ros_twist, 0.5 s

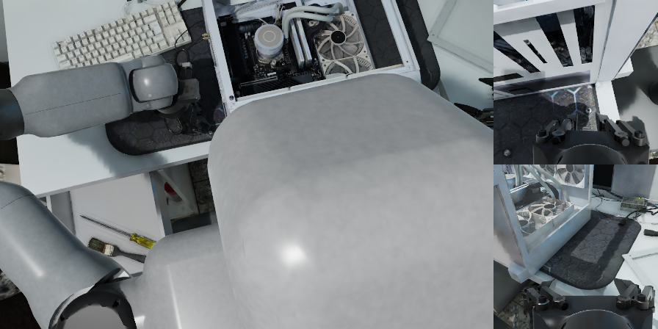R 300 -572 132, 70 40 -59, 50 -87 1, 89. L 392 45 48, -1 -29 -96, -98 18 -4, 29. Camera 17 29 1056, 25 -6 -97, -23 -97 0

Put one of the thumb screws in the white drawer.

right_twist: {linear: {x: 0.000, y: 0.000, z: 0.000}, angular: {x: 0.00, y: 0.00, z: 0.00}}
right_gripper: {position: 0.089}
left_twist: {linear: {x: -0.003, y: -0.013, z: -0.059}, angular: {x: 0.00, y: 0.00, z: 0.00}}
left_gripper: {position: 0.026}
